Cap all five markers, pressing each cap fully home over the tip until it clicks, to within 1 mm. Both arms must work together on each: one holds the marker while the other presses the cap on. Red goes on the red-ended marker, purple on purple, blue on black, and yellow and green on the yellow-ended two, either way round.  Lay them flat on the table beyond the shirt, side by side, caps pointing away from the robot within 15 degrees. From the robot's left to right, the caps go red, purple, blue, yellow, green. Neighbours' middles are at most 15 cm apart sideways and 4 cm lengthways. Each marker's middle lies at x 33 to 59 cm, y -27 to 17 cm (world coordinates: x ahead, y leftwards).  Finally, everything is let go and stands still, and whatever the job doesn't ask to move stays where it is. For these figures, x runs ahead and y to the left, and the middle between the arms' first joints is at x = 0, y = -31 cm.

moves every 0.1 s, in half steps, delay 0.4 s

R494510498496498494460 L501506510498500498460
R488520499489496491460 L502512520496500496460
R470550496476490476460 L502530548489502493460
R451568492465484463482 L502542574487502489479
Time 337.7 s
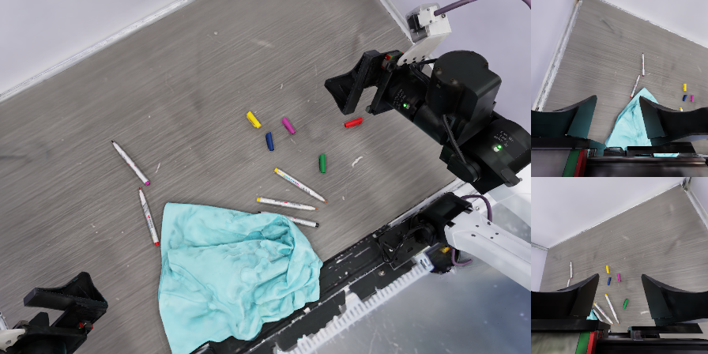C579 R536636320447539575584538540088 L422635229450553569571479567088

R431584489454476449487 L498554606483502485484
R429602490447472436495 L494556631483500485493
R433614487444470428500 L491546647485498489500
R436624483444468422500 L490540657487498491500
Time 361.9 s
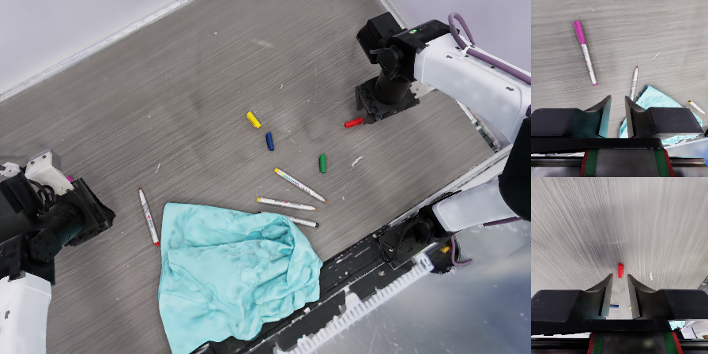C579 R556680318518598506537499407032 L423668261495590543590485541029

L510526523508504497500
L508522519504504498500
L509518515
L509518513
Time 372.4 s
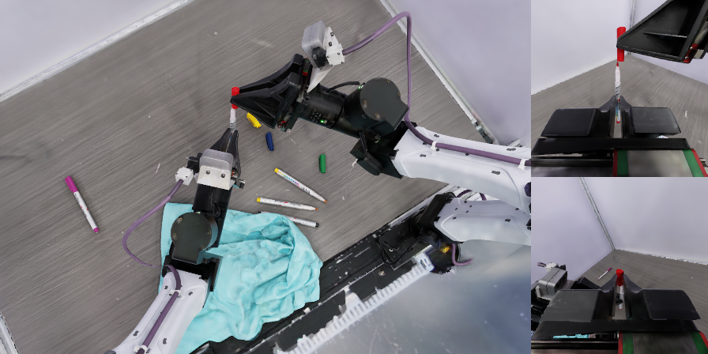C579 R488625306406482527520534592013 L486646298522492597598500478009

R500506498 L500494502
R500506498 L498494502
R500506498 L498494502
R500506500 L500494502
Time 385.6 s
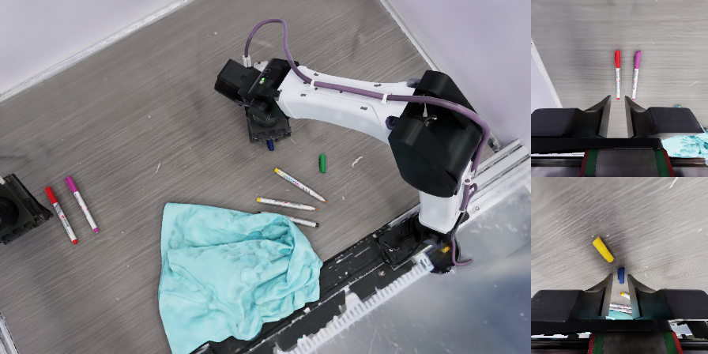C579 R502687307498598517598499518032 L390667262480592533585500553029

R500496502 L495490508
R500496502 L495494508
R500496502 L496496506
L498500504
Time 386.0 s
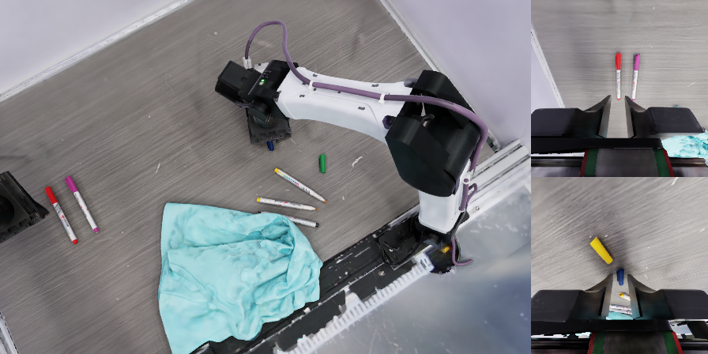C579 R503688306498599517598499518032 L389665263478591535585500553029

hold
R498496500
R498496500
hold
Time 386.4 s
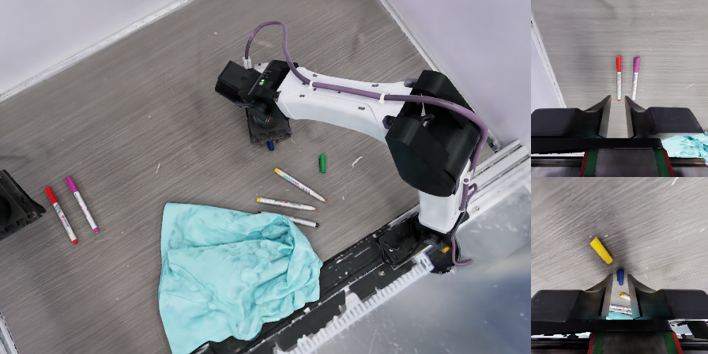C579 R503688306498599517598499518032 L388664263477590536585501553029

hold
R498506500500498502490 L516502499498498496490
R498514500500498502490 L528502498497496492490
R498516500500500502481 L566502497495492484490
R500516498500500500484 L606502496494488476500
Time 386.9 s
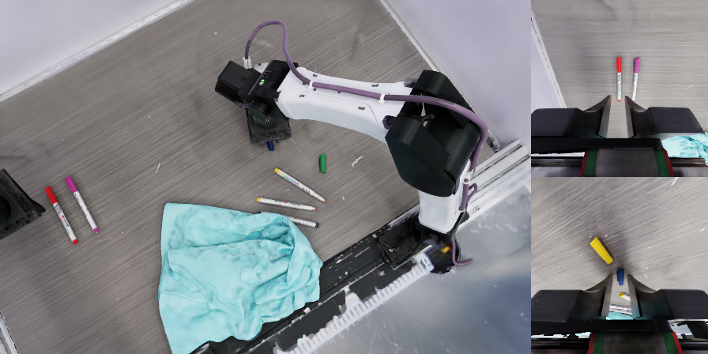C579 R503688306498599517598499518032 L388664264476590536584501554029

R502486498500500500486 L652506492488482469500
R500454500500502500489 L681514482483476463500
R500402500500502500494 L693522475477470462500
R498348502502502502494 L694528469471464462500
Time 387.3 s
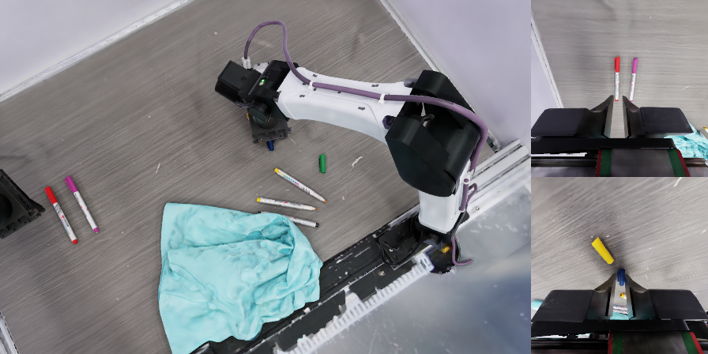C579 R502688307497598517598499519017 L391663265477590537583498556019

R503326508504498506494 L690528467467460466500
R517324511507492508490 L686526465466458471500
R551356530515476509490 L683526460462456475500
R574386550523464510490 L679522456460456481500
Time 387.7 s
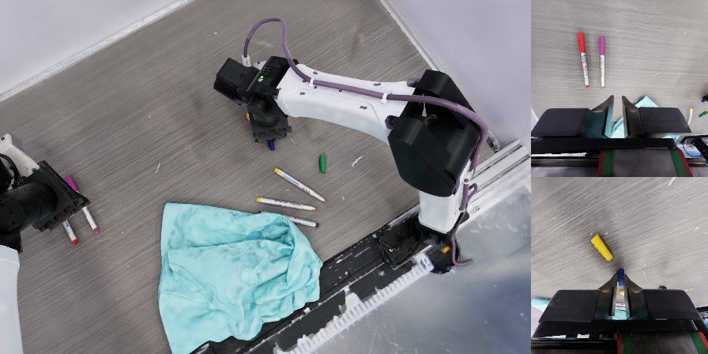C579 R502683307499599516598498519013 L416661268487593535578488561018

R588404575535452511490 L675520456461454487500
R585410590545444513490 L670518463461454493500
R556428580545448513490 L666520469462452501500
R531446564539456509490 L662532469458452505500
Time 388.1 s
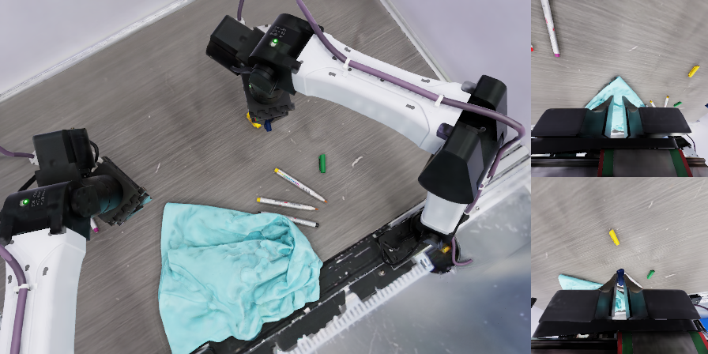C579 R502660310491597522597504525013 L445662268495597525567485572018

R505470540527468506490 L658538466457452511500
R492484525516480505490 L653538462457452517500
R489490513510488505490 L648534462462452523500
R491490509508494505490 L641534461464452527500
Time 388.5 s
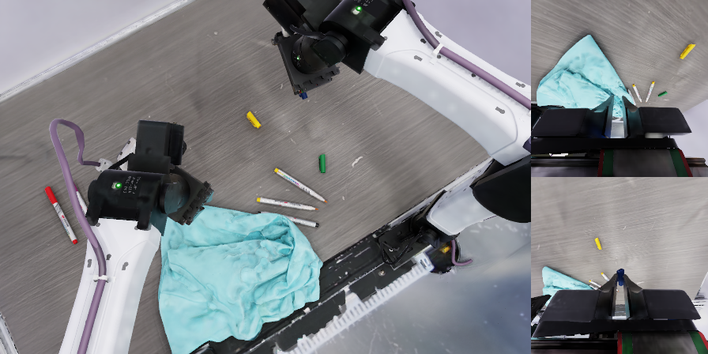C579 R517647322480592535590503543013 L474660267498599516555488583018

R490492507506496506490 L615544457470458526500
R490490507506498506490 L589552455478462526500
R492490507504500506490 L540574453474470528500
R494490504504500506490 L511586461470476530500
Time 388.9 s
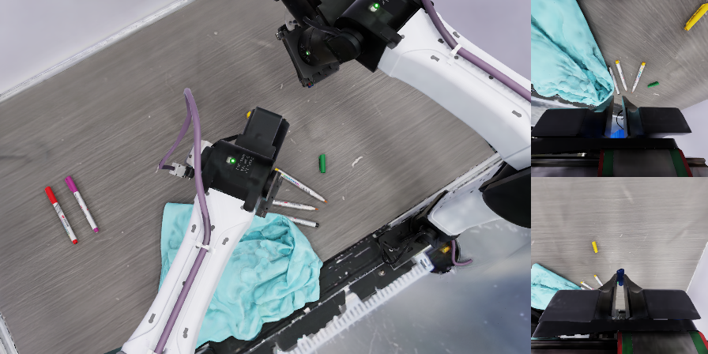C579 R517646325477589539585499553013 L503660269496600508541495591018

R498492502 L488600471472484528500
R498496500 L478608470474492526500
L471594466478496522500
L474576472483498517500
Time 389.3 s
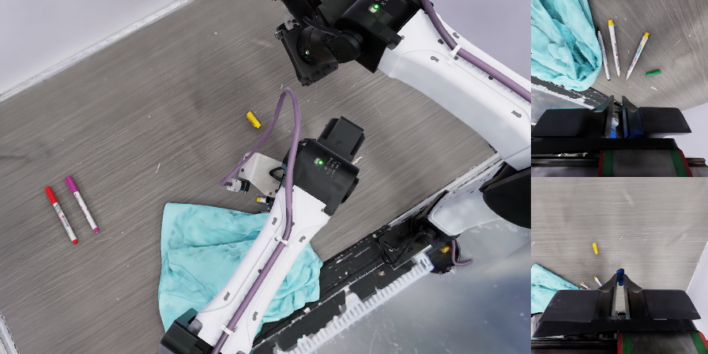C579 R517645326475588540584500554013 L522663267491600503528499596018

L478558478485500513500
L480544479487500513500
L480536477487500513500
L478536476485500513500
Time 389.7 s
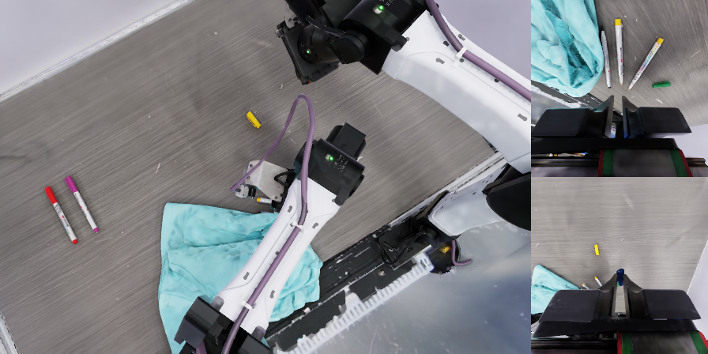C579 R516644326473587541584500554013 L522673266486599496522507597018

L476536474485500515500
L476536472483502515500
L478534474485502513500
L480528475487502511500
